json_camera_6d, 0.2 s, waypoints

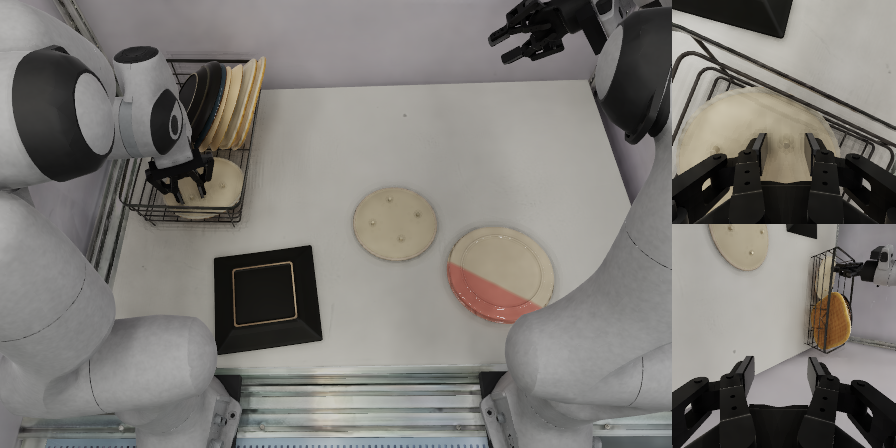R 312 -329 954, -77 32 56, -64 -37 -67, 48. L -303 -65 1065, 4 62 78, -93 31 -20, 34. Camera 973, -4 -48 -87
{"right": {"position": [0.312, -0.329, 0.954], "rotation": [0.011, 0.871, -0.492, -0.642, -0.371, -0.671], "gripper": 0.048}, "left": {"position": [-0.303, -0.065, 1.065], "rotation": [0.368, 0.721, -0.587, -0.929, 0.310, -0.202], "gripper": 0.034}}

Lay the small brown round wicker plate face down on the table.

{"right": {"position": [0.312, -0.329, 0.955], "rotation": [0.005, 0.871, -0.491, -0.641, -0.374, -0.670], "gripper": 0.048}, "left": {"position": [-0.303, -0.064, 1.067], "rotation": [0.371, 0.719, -0.588, -0.928, 0.316, -0.199], "gripper": 0.000}}
